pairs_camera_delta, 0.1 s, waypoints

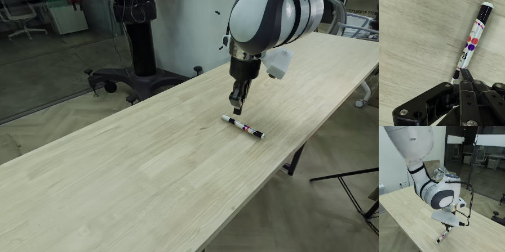R 143 -45 625, 1 78 63, -47 56 -68, 0. Camera 409, -4 -78 -62

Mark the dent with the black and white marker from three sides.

position x=+4 y=+2 z=-3 rotation rx=+0.1 ry=+2.1 rz=+0.9 grip=+40
